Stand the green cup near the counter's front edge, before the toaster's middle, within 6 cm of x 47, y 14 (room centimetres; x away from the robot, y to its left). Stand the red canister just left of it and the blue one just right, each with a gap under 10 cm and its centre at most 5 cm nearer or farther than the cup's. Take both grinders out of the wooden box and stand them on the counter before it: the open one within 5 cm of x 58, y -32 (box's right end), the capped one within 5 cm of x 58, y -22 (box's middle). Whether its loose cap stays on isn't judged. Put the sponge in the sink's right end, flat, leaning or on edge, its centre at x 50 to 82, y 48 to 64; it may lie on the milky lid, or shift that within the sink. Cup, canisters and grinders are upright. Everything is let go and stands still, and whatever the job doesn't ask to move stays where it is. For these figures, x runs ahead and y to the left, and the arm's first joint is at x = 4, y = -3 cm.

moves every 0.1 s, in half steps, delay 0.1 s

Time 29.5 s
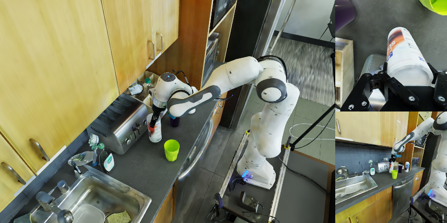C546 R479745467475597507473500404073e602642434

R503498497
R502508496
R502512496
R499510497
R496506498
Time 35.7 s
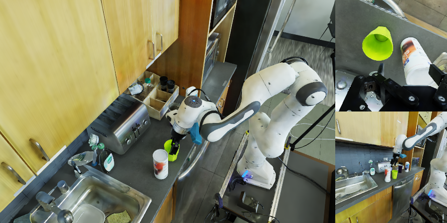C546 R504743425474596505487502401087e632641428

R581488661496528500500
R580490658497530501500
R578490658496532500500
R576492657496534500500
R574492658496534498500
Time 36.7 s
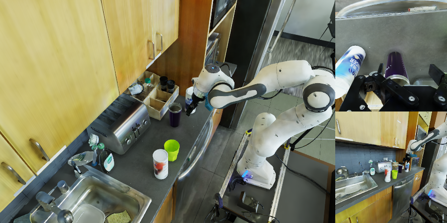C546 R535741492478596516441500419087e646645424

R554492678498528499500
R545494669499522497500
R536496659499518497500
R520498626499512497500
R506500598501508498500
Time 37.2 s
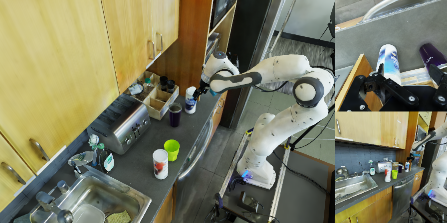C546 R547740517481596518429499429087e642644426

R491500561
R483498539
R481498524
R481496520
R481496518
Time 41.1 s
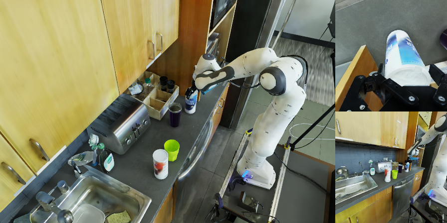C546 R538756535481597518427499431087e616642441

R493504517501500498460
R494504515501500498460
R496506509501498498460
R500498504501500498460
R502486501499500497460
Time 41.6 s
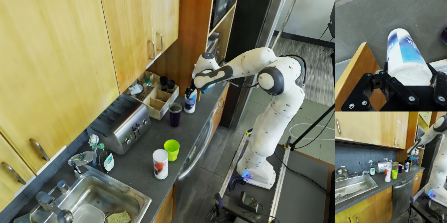C546 R537755537481596519427499431070e614642442

R504462500499500497460
R505436498
R505426498
R504420495
R507436490
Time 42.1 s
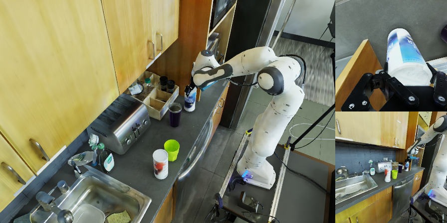C546 R536751539482597519428500431070e614642442

R508452486
R509464484
R509470484
R509472484
R507472488
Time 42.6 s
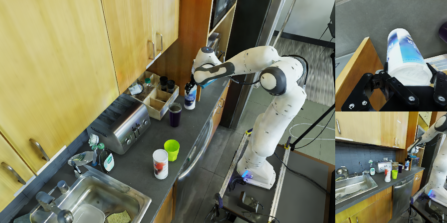C546 R536747538483597518428500430070e617641441

R508478492
R508488497
R507498499
R504506500
R503510499
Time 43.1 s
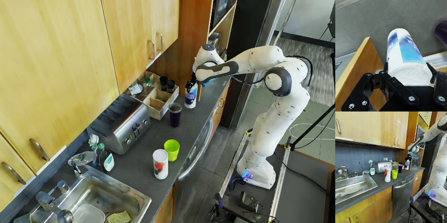C546 R537743537482597518428500431070e620641439

R500510500
R499508502
R498504504
R498502506
R498502506
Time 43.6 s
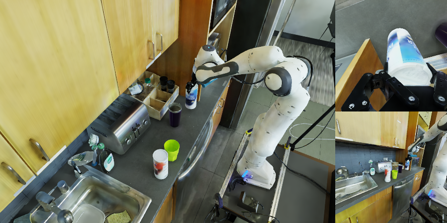C546 R538744537483597518428500431070e620641439

R498502506
R496502505
R495500491
R495498476
R496496433502496501490
R497494394501492503490
R497492349500486504490
R500490317499482506490
R496492300499480506490
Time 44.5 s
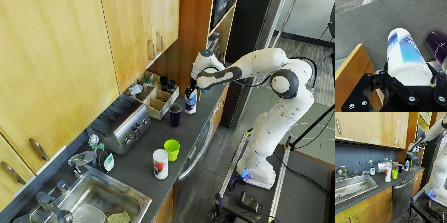C546 R534745520484597518432502427070e627641434

R492498294499478506490
R475506300500478504490
R457514305498478504490
R440518324498482504490
R429520341498484504490
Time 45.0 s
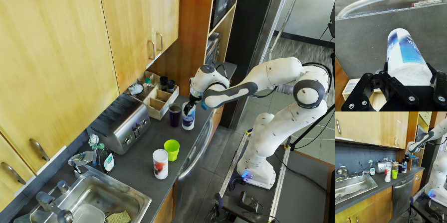C546 R528747485481597516442502418070e639643425

R435520377496488505490
R444520402496492505490
R462522440495496502490
R476524464495500502490
R487526479495500502490
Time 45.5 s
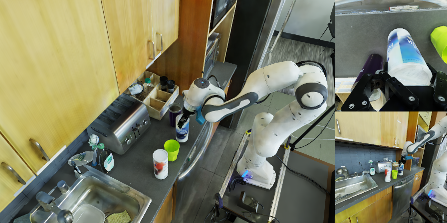C546 R519750469479596516447503415070e637642425

R491528485495500502490
R493524486495500502490
R494520489495502502490
R494512489495502502490
R493506491
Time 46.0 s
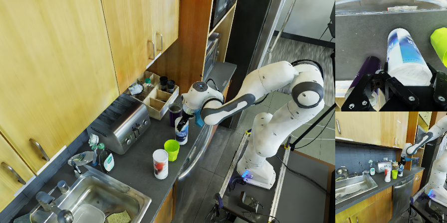C546 R519755468479597516447502415070e634642426

R495502491
R495500491
R495500491
R495500491
R495500491
R497502492
R499502493
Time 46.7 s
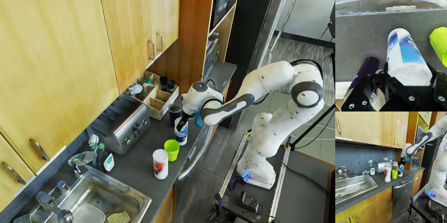C546 R518755467479597515447501415070e633642426

R500502496
hold
hold
hold
hold
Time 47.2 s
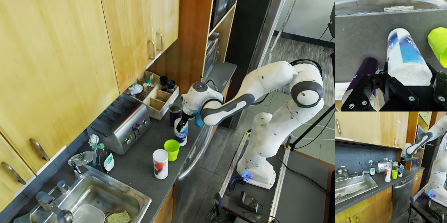C546 R518755466478597514447500415070e633642427

hold
R500500500500498500517
R500500500500498500517
R509490495500498500517
R517480492500498500511
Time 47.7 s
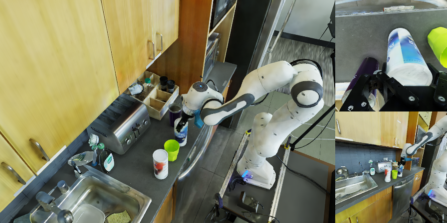C546 R518755466478597514447500415085e635642426

R534462482
R550448474
R564436467
R572428463
R555412498501504498500
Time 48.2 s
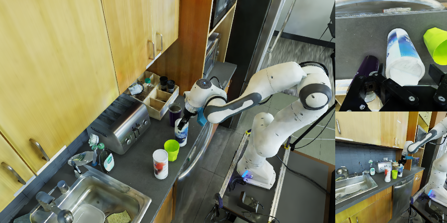C546 R521747464476596514447499415086e642644425

R538400534504508500500
R514408589506514502500
R497418638507520503500
R487456677510524502482
R478490697513528501482
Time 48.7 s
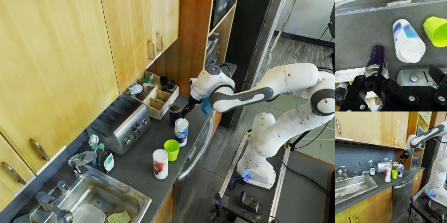C546 R523730473470594517441496419086e651647422

R469526704515530500484
R462550706517532501494
R458566704517534501500
R457574701516536503500
R455576701516536503500
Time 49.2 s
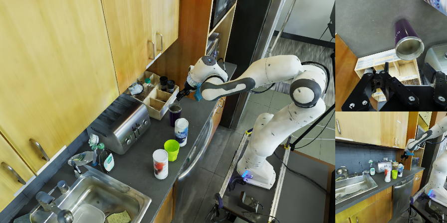C546 R518732508468590530427496432069e633642427

R455576701516534503500
R455572701516532503500
R453570702516530503500
R453564691513526501500
R454556678512522498500
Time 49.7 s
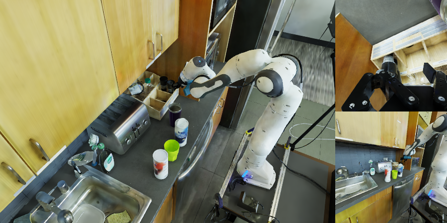C546 R511744544471584545414498448069e607643442

R463544637507516499500
R468534600505512498500
R479524559503508499500
R488516534
R496510520
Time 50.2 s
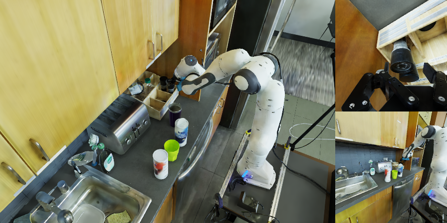C546 R506749561474582550412500453069e593648452

R501510513
R502510510
R502512510
R503512508
R501510507
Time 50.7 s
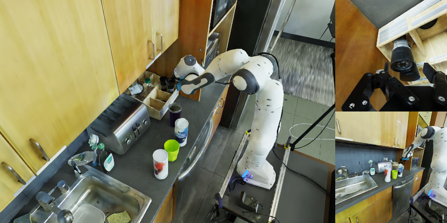C546 R506749562474582550411500454069e592649453

R498506504
hold
R497498497
R500498496
R502498496
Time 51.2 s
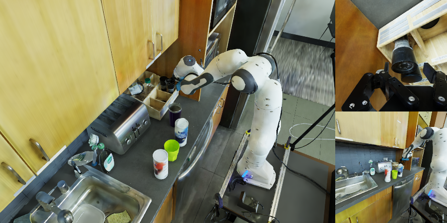C546 R506750563474582550411500455069e591650454

R503498497
R505498498
R505498498
R503498497
R503498497
R503498497
R499508502
R497518507
R491532516
R487548525
R482552532
R477550534
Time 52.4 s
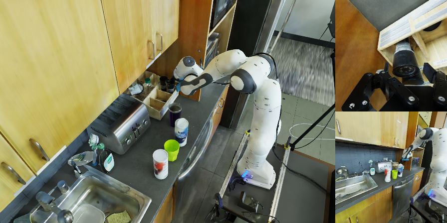C546 R506754564476584549411501455069e590651456

R475542533
R474534530
R479524524502498505500
R481514518502498505500
R483508514501498507500
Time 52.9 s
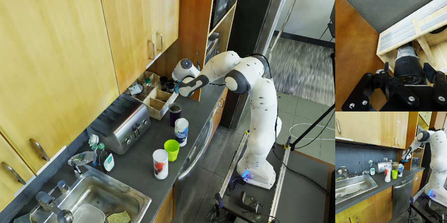C546 R505760567478584549411502455069e586654459

R485504511501498507500
R487504510502498505460
R487506510502496505460
R490506509503496503460
R495506507502498501460
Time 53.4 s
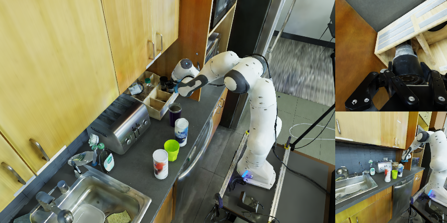C546 R503760568475583550411500455056e585655460

R498492504502498501460
R500478500500500500460
R501446498500500500460
R501414498
R504380495
